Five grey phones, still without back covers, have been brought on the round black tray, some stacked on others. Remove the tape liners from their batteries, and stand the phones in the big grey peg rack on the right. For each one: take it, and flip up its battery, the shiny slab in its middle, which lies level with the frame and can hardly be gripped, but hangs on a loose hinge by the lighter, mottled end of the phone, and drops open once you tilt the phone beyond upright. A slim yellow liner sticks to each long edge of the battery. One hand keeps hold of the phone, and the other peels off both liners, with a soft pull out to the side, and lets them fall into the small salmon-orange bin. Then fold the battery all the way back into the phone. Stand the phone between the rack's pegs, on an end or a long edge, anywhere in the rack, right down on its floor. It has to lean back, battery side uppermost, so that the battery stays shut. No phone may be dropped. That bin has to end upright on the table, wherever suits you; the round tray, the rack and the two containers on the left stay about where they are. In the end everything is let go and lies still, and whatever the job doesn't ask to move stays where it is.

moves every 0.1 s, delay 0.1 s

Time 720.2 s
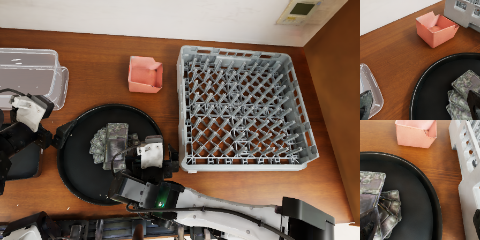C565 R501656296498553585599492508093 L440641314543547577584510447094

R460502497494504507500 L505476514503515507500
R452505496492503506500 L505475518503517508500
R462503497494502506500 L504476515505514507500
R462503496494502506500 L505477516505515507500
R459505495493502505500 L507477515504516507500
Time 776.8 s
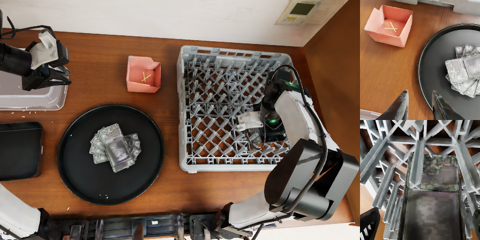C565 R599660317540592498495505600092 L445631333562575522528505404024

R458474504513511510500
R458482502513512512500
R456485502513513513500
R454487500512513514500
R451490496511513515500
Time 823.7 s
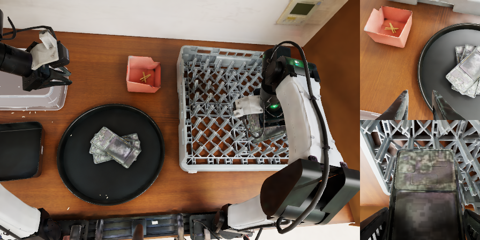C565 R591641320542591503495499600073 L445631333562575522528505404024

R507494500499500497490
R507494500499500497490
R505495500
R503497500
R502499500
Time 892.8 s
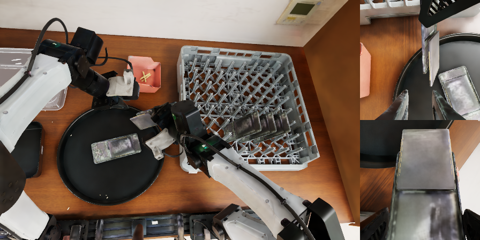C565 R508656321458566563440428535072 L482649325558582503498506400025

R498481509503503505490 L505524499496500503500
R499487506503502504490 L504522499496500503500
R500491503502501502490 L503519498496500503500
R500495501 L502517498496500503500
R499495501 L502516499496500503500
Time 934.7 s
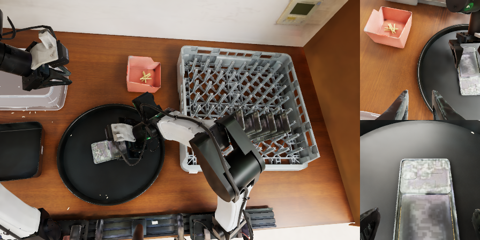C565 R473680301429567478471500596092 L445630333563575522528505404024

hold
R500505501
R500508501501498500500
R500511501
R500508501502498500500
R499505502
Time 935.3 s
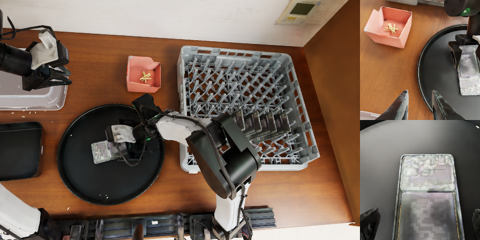C565 R473683301429567477470501595092 L445630333563575522528505404024

R498505502
R499508501
R500510499500499499500
R501507499
R500503500
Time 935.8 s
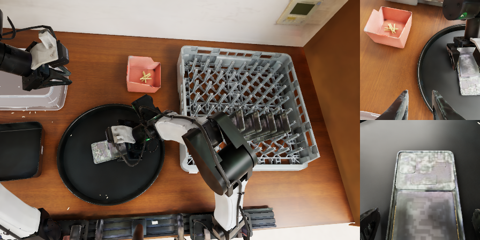C565 R472686301429567477469500595092 L445630333563575522528505404024

hold
hold
hold
R500500501501499500462
R500500501501499500462
R500500501501500500482
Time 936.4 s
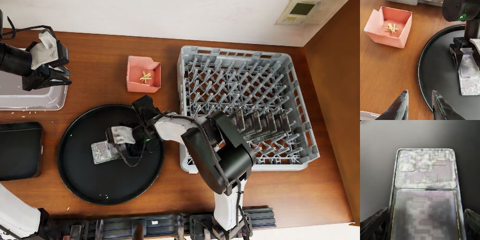C565 R472686301429567477469500595073 L445630333563575522528505404024

R500500501501500500482
R500500501501500500482
R501489501503500501490
R501478502504500502490
R505469504509502504490
R508460508515505506490
R513457513520508508490
R516459516523510508490
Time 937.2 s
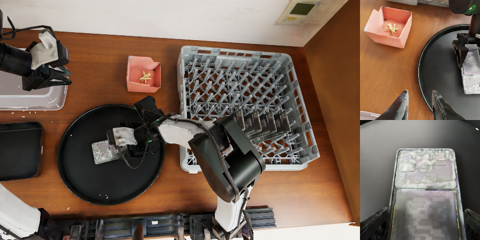C565 R474681301427567483470491595073 L445630333563575522528505404024

R521465516522511507490
R524468518522513506490
R524468519522514507490
R524467519523514507490
R525468518522514507490
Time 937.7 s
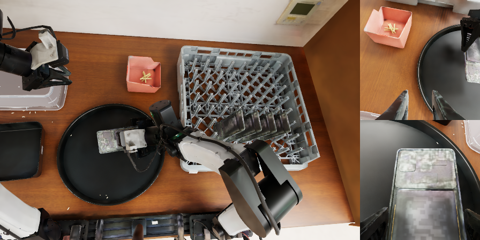C565 R480670306420558511482459589073 L445630333563575522528505404024

R525469518522514507490
R525469518523514507490
R526468518523514507490
R527468518523514507490
R527468518523515507490
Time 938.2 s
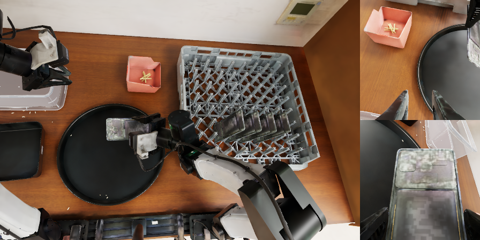C565 R487660311417541537500433574073 L445630333563575522528505404024

R527469518523515507490
R528469517523515506490
R529469517523515506490
R529469517523515507490
R529470517522515507490
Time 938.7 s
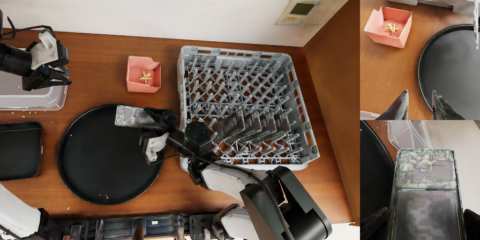C565 R495649316420516557517413547073 L445630333563575522528505404024

R530478517520515506490
R523489513529512488490
R516496509539511469490
R512497505549510455490
R510493504556509449490
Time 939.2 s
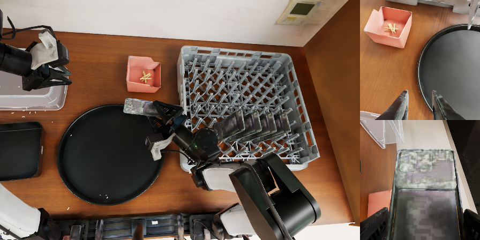C565 R500643320425499566510401510073 L445630333563575522528505404024

R513492506540514460490
R516492508524521474490
R519490509511525486490
R521485511505527493490
R522486511499523496490 L514506497500503502500
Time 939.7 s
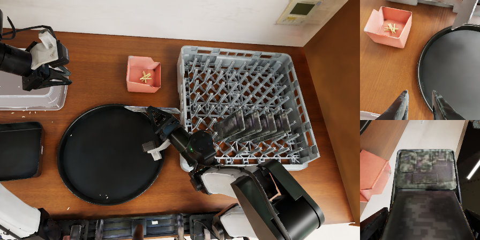C565 R502646321434506575466409477073 L445630333563575522528505404024

R520486511496519498490 L527511494499506503500
R516481511496514500490 L534514490498508504500
R510475511496511502490 L539511489499509505500
R506472511495508504490 L539510489501508505500
R504472510496507505490 L536508489501507505500
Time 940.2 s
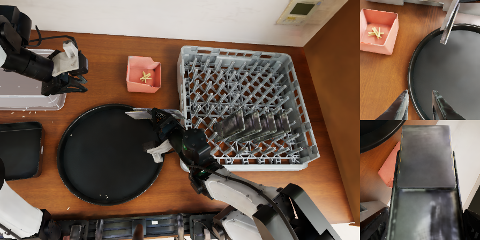C565 R506653321448528580450413498073 L456637331563577513518502402024

R503472511495506505490 L536507487500507505500
R503475511494506504490 L537508488501508506500
R503474511494506504490 L535508489501507506500
R501474511493506504490 L535511489501507505500
R501474511492506504490 L531513491500506505500
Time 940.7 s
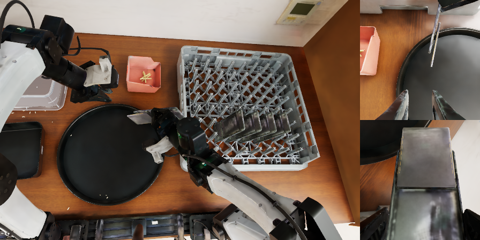C565 R507655321452548574444419516073 L472642327560580505505502400024

R501473512495505505490 L525512492500505504500
R500474513495505505490 L519515495500503504500
R500478512494505504490 L513520496499501503500
R499482511493504504490 L511521496498501503500
R500483511496504504490 L508517497498500503500
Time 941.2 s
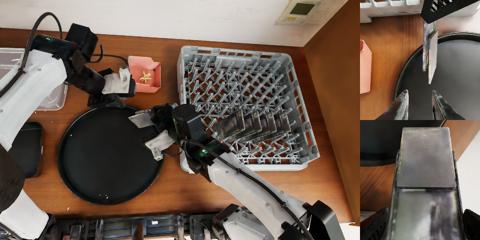C565 R507655321457562565440426531073 L480647325558582502498504400024

R500482510500504505490 L507516498498500502500
R499481510503504506490 L505516499
R500481509503504505490 L505517498498500502500
R500481509503504505490 L505517498
R500481510503504505490 L505517498
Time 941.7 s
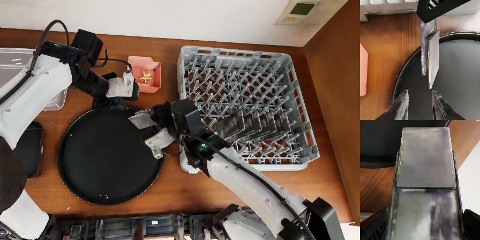C565 R507655321458565563440428535073 L482651325557582502498504400024

R501484508503503504490 L505517498498500502500
R501489505503502503490 L504515498498500502500
R501493502502501502490 L504512497498500502500
R500493501 L503509498
R500494501 L503508498
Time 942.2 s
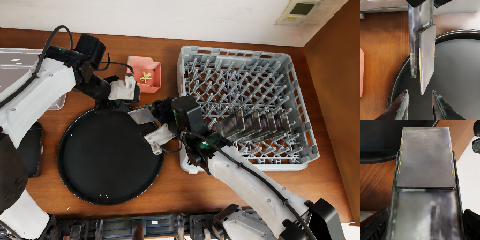C565 R507652323457563565443425535073 L483653325557582502498503400024

R500496500 L503507498
R500497500 L503507498
L502506499
L501505500
L500503500
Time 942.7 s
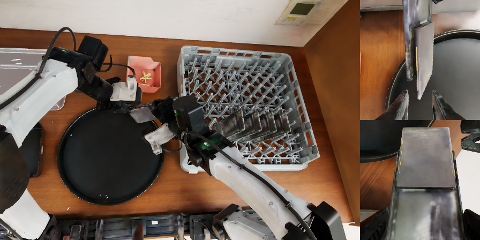C565 R507651323457562566444424535073 L483655325556583501498502400024

hold
hold
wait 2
L501501500
L501503500499500500500
L502504500
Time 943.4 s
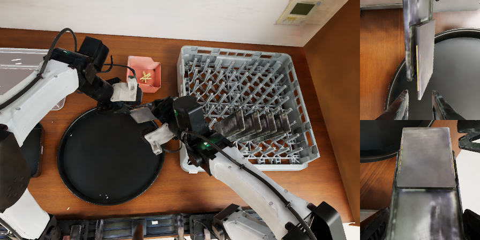C565 R507651323457562566444424535073 L484656325556583501498502400024

L503505500
L503504500498500500500
L502504500
L502504500
L502502500
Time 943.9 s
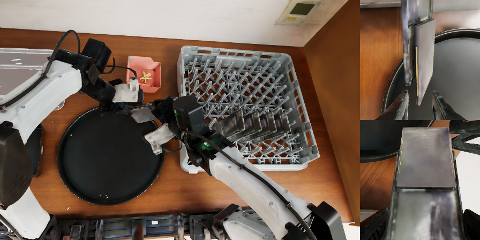C565 R507651323457562566444424535073 L484658325555583499498500400024

L502501500
hold
hold
hold
L500501500499500500475
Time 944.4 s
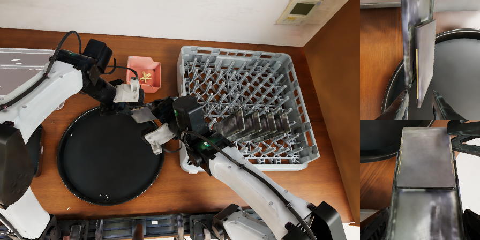C565 R507651323457562566444424534073 L485658325556583499498500400024

L500500500499500500475
L500500500500500500493
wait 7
L499497501501501503499
L498495502501502506499
L496492505503503510499
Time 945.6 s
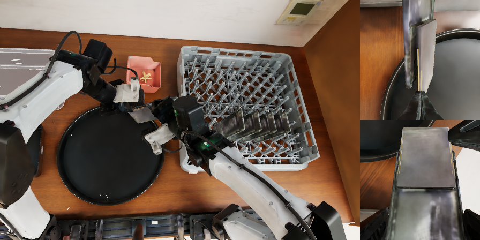C565 R507651323456562565444425534073 L485658324555584499499499400001

L496490507506504512499
L495488509508505514499
L493486510508505515499
R501502501 L491485512508506515499
R501502501 L490483513509506515499
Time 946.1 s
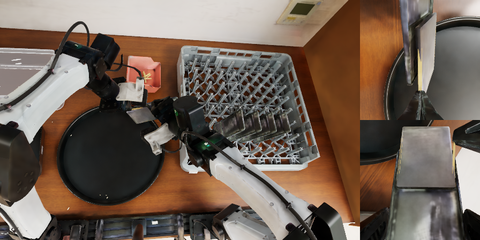C565 R506650323455561565445424534073 L483656325541591497495499400001

R502503501 L488480515509505514499
R502504501 L486478516509505514499
R502503501 L486478516509505514499
R500503500 L487480517509505514499
R499503499 L491485514508504510499
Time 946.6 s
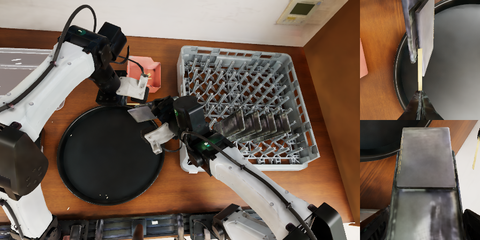C565 R507650324457561566445424534073 L479650327524597499489502401001

R499503499 L494489512507502506499
R499503499 L496492509505501503499
R499503499 L498493508504501502499
R499502499 L499493507504501501499
L499493507504501501499
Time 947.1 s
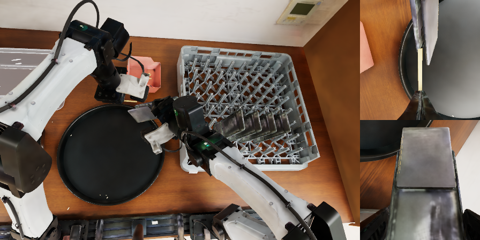C565 R507650324457561566444424534073 L477649328518598502487504401001

L499493505503501500499
L500495503
L500498501
hold
hold
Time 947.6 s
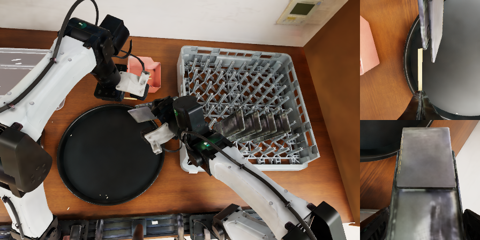C565 R507651324457561566444424534073 L477647330518598504486507401001

L503505512499495494499
L507511524498489488499
L511517532496485483499
L510520535494481480499
L511518534493480479499
L513516533492480478499
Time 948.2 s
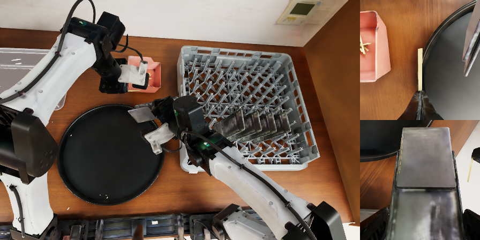C565 R507651324457562566444424534073 L480653340530595507499508400001

L514515533492480477499
L514515534492479476499
L514515533492479476499
L513514533491479476499
L512513529490481478499
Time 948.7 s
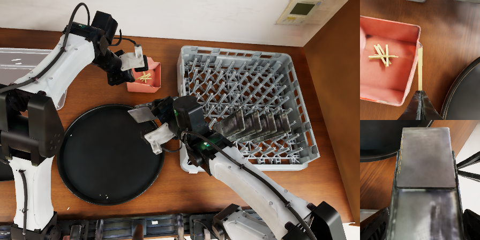C565 R507651324457562566444424534073 L484661356550585514523502403001

L510511525490483480499
L508508521491485482499
L505503513493489486499
L503502511494491488499
L503503511494492489499
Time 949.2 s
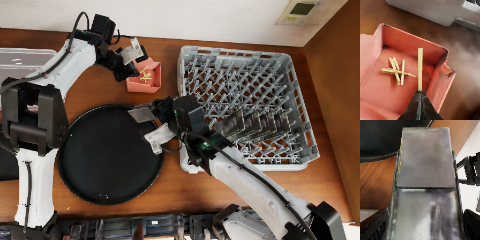C565 R507651324457562566444424534073 L488665366562576520539492408001

L502507510494493490499
L500509509494493491499
L500505509495493492499
L500504508495494492499
L500506508495494492499
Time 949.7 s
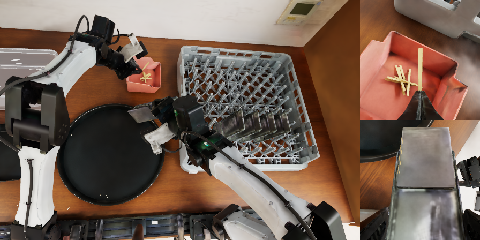C565 R507651324457562566444424534073 L489667370567571523545487412001

L499507508495495492499
L498504505496496494500
L497502503497497495499
L497500503498497496499
L497500501497498496499
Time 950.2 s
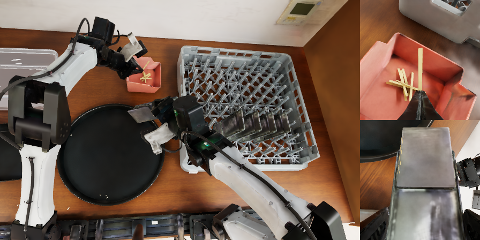C565 R507651324457562566444424534073 L490668372568569525547484413001

L497501500497498497500
L497501500497498497500
L497502500498499497499
L498502500
L499503499
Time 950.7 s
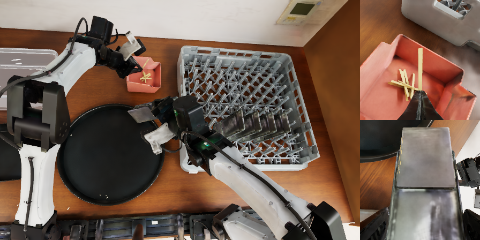C565 R507651324457562566444424534073 L489668372570567525548482414001

L500504498
L501505498
L500504498
L500504499
L500503499
L500503499
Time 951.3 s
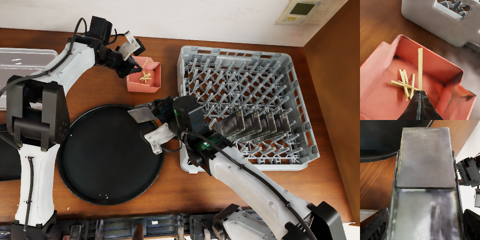C565 R507651324457562566444424534073 L489668372571566525548480415001

L500502499
hold
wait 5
R506498505501505505490 L500500499500500500524
R512495509502510511490 L500499500500500500525
R518494512502515516490 L500499500500500500516
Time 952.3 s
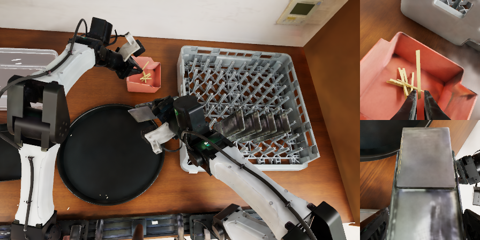C565 R507650325457560568447423534073 L489669372570567524548480415016

R521498509500516517490 L500497500
R520497507500516518490 L500483497497496495500
R519493508501516519490 L501468494493493490500
R514494504500513515490 L501464494493493490500
R515494504500513515490 L501445495494492487500
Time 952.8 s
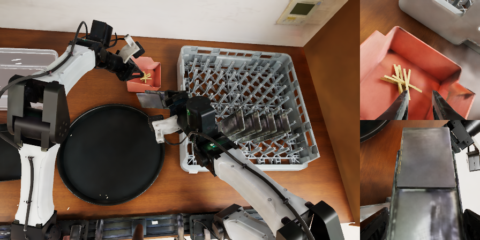C565 R514648331460549577470413540073 L489670370572566522550473418024

R517492506501514516490 L501433493494491485500
R517493506501513514490 L501437494495492486500
R517493506501514514490 L501435493495491485500
R518494507502515515490 L501436491493490484500
R518495506501514513490 L500445491493492486500
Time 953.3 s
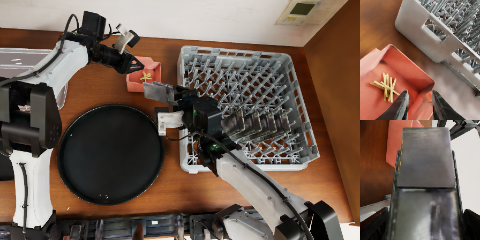C565 R518645334463542583490409541073 L490656369579557524553457427024

R520498506500515513490 L500440491492491485500
R521499507500516515490 L501437489491490484500
R519499506500514513490 L500445489492492487500
R514504503492518530490 L505447484491491485500
R509507500485522547490 L508452480490490483500
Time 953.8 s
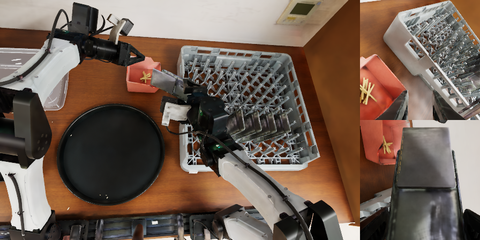C565 R523641338469534589512409539073 L491642366584546528553441439024

R507507499481526562490 L515463469486488482500
R507506499479529570490 L523472461484488481500
R507506498484523553490 L520479468486492486500
R507505498484523553490 L522486470484492487500
R507505498484522553490 L519488475488490488500
